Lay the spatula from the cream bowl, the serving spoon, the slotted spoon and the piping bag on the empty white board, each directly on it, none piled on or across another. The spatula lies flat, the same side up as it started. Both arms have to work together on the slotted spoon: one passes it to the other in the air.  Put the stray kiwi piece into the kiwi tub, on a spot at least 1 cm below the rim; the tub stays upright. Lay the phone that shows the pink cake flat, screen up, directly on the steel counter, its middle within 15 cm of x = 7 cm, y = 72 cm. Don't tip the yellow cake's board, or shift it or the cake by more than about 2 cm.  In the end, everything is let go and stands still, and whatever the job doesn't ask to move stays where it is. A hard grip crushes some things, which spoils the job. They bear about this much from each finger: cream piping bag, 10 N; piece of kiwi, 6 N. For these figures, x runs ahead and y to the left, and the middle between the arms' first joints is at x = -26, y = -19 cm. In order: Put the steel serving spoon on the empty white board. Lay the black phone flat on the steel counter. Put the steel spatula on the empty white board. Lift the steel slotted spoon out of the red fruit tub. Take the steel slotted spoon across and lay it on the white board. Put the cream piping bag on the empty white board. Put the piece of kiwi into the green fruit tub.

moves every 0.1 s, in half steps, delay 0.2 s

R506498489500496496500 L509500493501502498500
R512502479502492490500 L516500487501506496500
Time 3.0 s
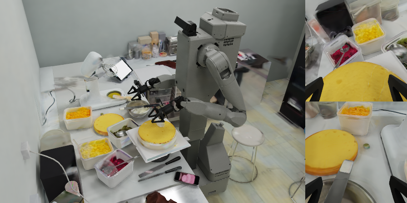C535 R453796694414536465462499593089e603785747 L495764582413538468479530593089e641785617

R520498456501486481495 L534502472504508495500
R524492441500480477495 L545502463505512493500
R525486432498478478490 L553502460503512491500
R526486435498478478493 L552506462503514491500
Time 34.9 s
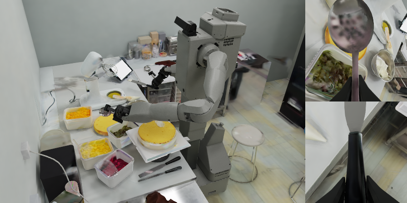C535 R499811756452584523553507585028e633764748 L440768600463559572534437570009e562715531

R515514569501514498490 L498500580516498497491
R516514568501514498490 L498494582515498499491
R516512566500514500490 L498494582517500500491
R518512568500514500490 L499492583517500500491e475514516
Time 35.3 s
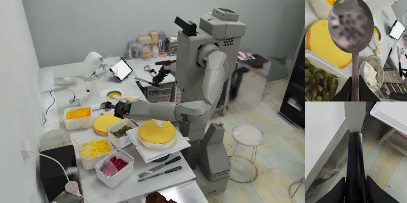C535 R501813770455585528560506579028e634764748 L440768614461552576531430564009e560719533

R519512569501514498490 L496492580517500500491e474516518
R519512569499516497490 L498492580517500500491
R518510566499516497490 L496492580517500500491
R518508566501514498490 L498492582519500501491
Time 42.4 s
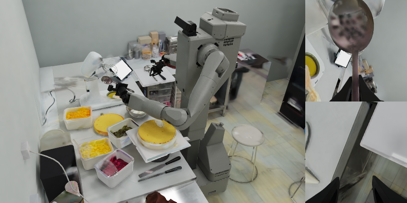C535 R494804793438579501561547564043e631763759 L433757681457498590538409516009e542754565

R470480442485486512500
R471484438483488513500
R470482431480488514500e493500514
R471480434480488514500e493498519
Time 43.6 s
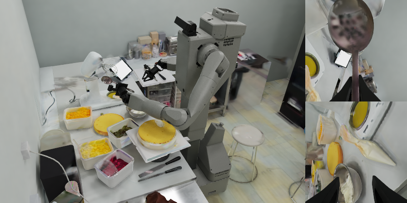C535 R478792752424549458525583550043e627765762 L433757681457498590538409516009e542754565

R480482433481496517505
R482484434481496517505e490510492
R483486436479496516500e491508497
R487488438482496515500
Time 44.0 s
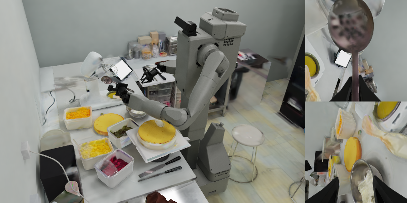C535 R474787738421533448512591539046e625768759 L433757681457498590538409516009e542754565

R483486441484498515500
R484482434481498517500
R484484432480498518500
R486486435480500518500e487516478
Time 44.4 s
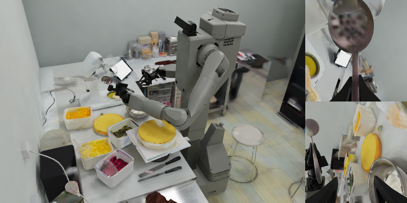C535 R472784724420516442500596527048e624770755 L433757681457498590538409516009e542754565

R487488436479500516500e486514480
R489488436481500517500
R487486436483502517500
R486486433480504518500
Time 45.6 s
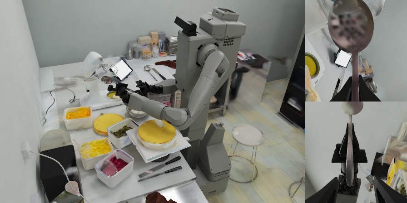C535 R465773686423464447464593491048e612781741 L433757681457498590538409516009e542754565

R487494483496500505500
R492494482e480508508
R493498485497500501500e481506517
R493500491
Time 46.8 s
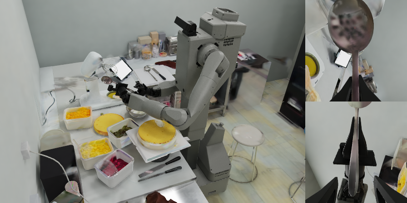C535 R461769678425457450458589486048e603785745 L433757681457498590538409516009e542754565

R497504501
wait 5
R496496494498500499496
R491492490496498500500
R480484480492496499491
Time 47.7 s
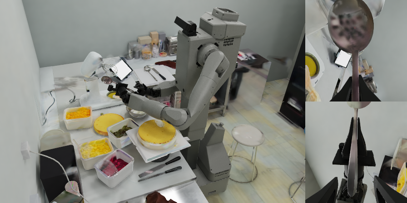C535 R461770678425457450458590486047e602785745 L433757681457498590538409516009e542754565

R475478474490496498493
R477478475491496501500
R482482479493498502500e471510498
R485490484e475508506
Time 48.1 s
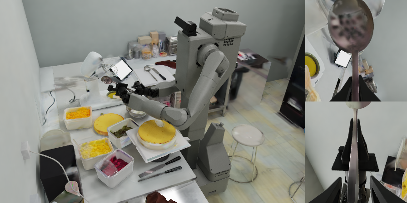C535 R457767676426455451458589481037e599787743 L433757681457498590538409516009e542754565

R488490487
R488492491498498499500
R488492491
R489494490
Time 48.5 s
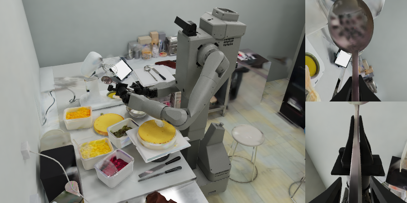C535 R454764672426453451458588478037e594789742 L433757681457498590538409516009e542754565

R489492490
R491494490
R496496494500500500462e491502507
R500500496500500500462e495500509
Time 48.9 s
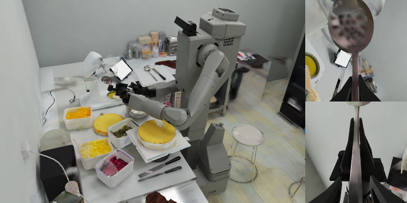C535 R452763671426453451458588478037e592789741 L433757681457498590538409516009e542754565

R501502496500498500478
R503502499500498500484
R501502496501498498484
R501502496501498498484
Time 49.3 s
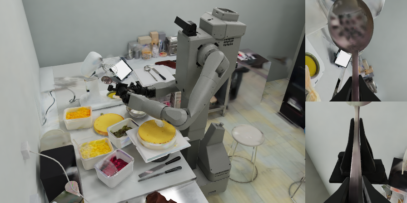C535 R451762671426453452459588477017e591790742 L433758681457498590538409516009e542754565

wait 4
L500500500500500500537
L500500500500500500537
L500500500500500500529
R500494504 L500502500498500499509
R501496503
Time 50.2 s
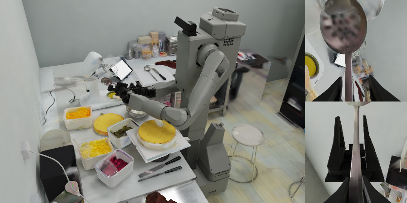C535 R451764670426455450461589478017e591790742 L433757681457497590538409515040e542754565

R501496503
hold
R507504509
R516510514502500501490
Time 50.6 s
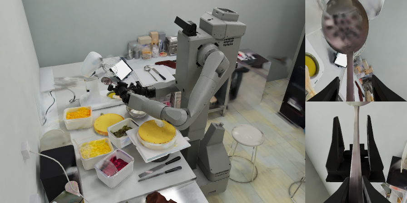C535 R451763670426454451460589477017e591790742 L433757681457497590538409516044e542754565

R525526530507500492490
R531538548513500488490
R532542559517498483490
R530544558518498481490
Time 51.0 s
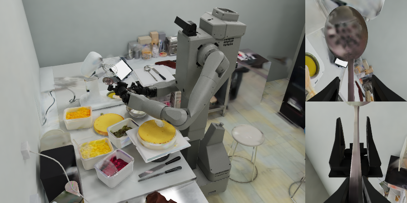C535 R454765674425457450462590480017e594788745 L433757681457498590538409516044e542754565

R528540557520498480490 L496508500494502498500
R526538556520498480490 L489518500489506496500
R524540558520498480490 L478528501479512494500
R523540560520498480490 L471542502471516492500
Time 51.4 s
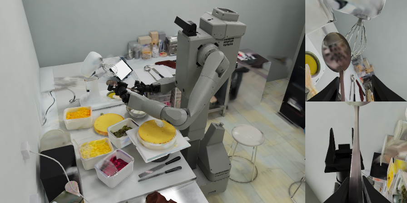C535 R459774686421474445474596491017e603782757 L433758681458500591537409517044e541753565

R523538560523498479490 L466542505466516494500
R523536560523498479490 L464540506465516496500
R522534561522500480490e531468531 L466540507467518498500e443464532
R520534561522500480490e530470522 L466544507466518500500
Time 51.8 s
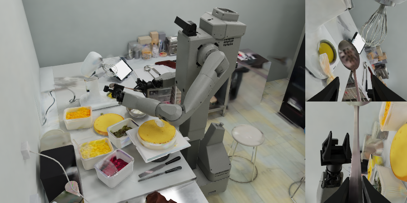C535 R463781698419495442489599506017e609776767 L428768681469522592534412533044e533747567

R520532563521502482490 L466546507465518502500
R520532561523502483490 L469546510464518504500
R519530564523504485490 L464542510466516507500
R518526566523504485490e528478506 L464542510467518509500e439442546
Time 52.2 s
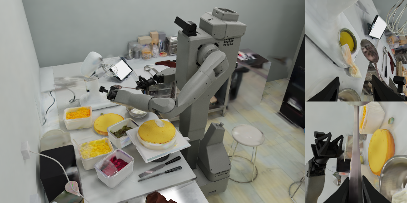C535 R466788711419514444502598522017e614770773 L422779681481546587539423550044e522739574

R519526564523504485490e531484492 L467546509466518511500e443444550
R519524564522506487490 L462544505465518515500
R519524564522508487490 L458534510470516517500
R518526568524508487490e526490482 L464540512470518517500
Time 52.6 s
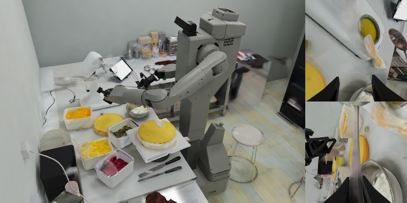C535 R468793725419531450513592537017e618765775 L417791681488566574550439562044e512730583

R515522569525508490490e525500467 L468544512470518519500
R514520567521510490490 L467544509469518521500e480506561
R515518563521510490490 L466540511473518522500e488518557
R515518569523510489490e518506462 L472544513475516521500
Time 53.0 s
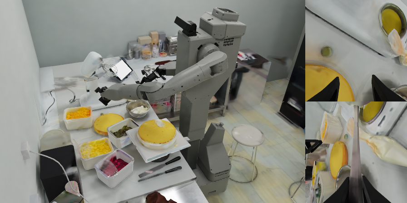C535 R471798739420546461522583551017e622763773 L409800681487580559565462566044e505725593

R515518576525512490490e518516445 L477554511475516521500
R515518569521514490490 L472554511477518523500e499530555
R513516564518514492490 L471554515484514522500e508546560
R511514570521512490490e503518456 L480568518490510516500
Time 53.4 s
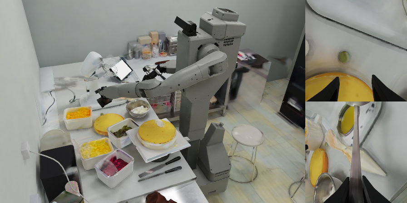C535 R474802753421557476532571562017e625763768 L403809681479587544577487562044e503728604

R510516576523514489490e499526444 L499568515493506506500
R512520571521518490490 L503548516e514540543
R510518561517518489490 L499518515e514534526
R509516574519518488490e488520474 L502508507
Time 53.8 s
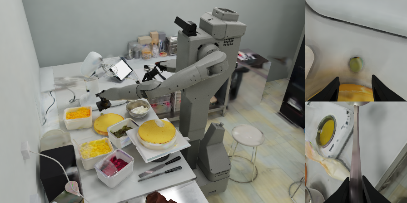C535 R477804768424564492542559569017e626766762 L399821682473588538582500558044e504735614

R507512579521518489490e483524470 L506508502
R505514568519520490490 L503504499
R508518565517520489490 Le509516505
R506516570517520489490 Le509518505
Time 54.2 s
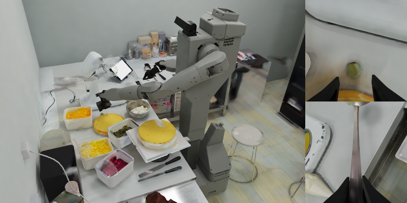C535 R478806782429570510554545571017e624769758 L398821684473588539581499558044e505738616

R505512579517522487490 L506508502
R504512576518522485490e463530484 L505510498
R501510573517522487490e454536479
R500510568516524487490 L497496497
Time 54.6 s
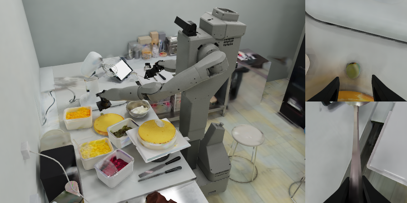C535 R481810796439574529568530567017e620773757 L399822684473588539582499558044e506740617

R503516567514524486490 L496496499
R504516572514524486490
R500516575514524486490e441534487
R498514574516524487490e434538478
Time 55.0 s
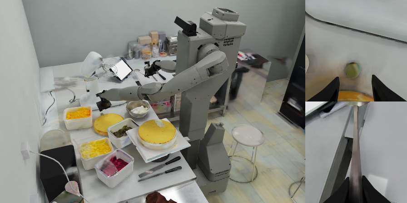C535 R482813810453575546580516557017e611779754 L399822684473588540582499558044e506740617

R496530558512522490490
R498544546508518490490 Le505510504
R502556529503510492490e462522471 Le505510504
R500552517503504497490e471520462 L503504503
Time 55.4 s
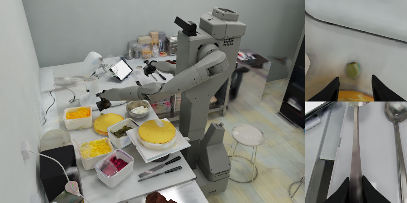C535 R482817824467574559589504545017e601784752 L398821684473588539582500558044e506740617

R497544501 L504504501
R499542491
R506522502499502497514e490506481
R506506507501504498514e492506482
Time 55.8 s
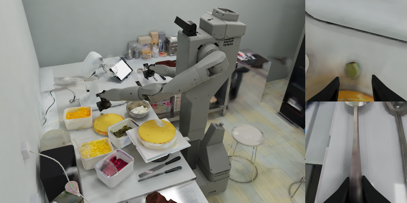C535 R481826827470573561590502543017e596787748 L399822684473588539582499558044e507741618

R499498502500502500512
R500504494
R503502497
R504502500
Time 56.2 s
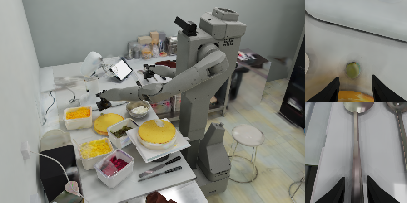C535 R482828828471573562591501542029e595788746 L399822684473588539582499558044e507741618

R503502499
R503496499502500501500
R503488497504500501500
R501470496509502503500e500504472
R505462498511502504500e502504467
R503472492507500505500
R498476493505498504500
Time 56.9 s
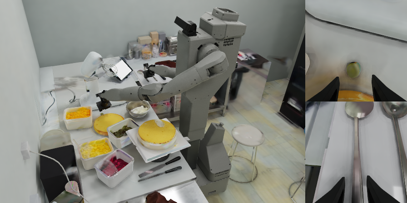C535 R482824828470570565591499542029e596788745 L399822684473588539582499558044e507741618

R501476498506500502500e499502478
R503476499506500502500e496504475
R504484495503502503500
R496486492503500503500
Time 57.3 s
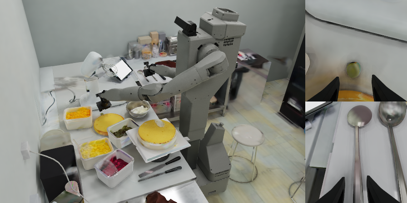C535 R483818827469567568591500542029e596788741 L399822684473588539582499558044e507741618

R497488497
R498486499504500501500
R500484500506500502500e498502482
R501488498e495504479
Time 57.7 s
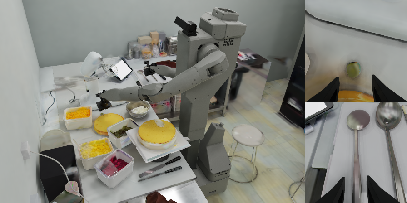C535 R483816826468565569591501542029e596788738 L399822684473588539582499558044e507741618

R500498496
hold
hold
hold
